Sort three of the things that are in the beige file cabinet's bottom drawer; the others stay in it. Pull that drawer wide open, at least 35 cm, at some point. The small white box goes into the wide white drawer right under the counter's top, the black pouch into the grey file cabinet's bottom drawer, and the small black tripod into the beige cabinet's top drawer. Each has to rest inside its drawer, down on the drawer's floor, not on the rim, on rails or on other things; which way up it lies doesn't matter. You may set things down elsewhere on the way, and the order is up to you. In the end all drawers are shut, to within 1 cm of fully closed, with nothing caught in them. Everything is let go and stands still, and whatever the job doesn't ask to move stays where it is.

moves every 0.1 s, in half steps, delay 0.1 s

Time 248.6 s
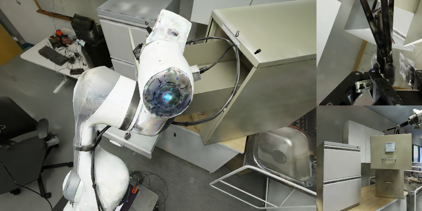C555 R497575366493533594407532481033e447651267

R506558547488494519490
R511570546486494520490
R506558537488494519490
R501564534486494520490
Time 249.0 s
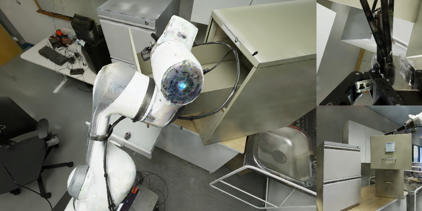C555 R501585372490539592406526479033e449653269

R498572530481496520490
R498582532479496521490
R495566529483496516490
R491566527483496516490
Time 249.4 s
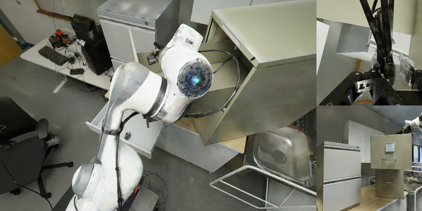C555 R503596377485545588405517475033e452654270

R488564521481496515490
R487564518481498515490
R486548515485498513490
R485540513488500512490
